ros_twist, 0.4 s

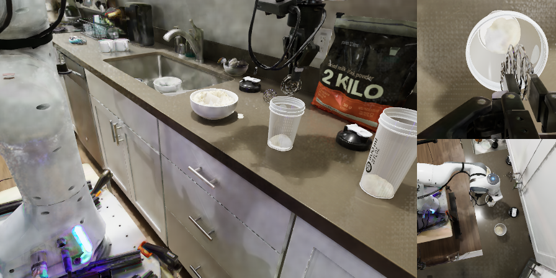R 561 -123 205, 0 0 -100, 47 88 0, 15. Camera -35 -488 404, 56 65 -51, 77 -64 2

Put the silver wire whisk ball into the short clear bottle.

twist: {linear: {x: -0.001, y: -0.001, z: -0.092}, angular: {x: 0.00, y: 0.00, z: 0.00}}
gripper: {position: 0.000}
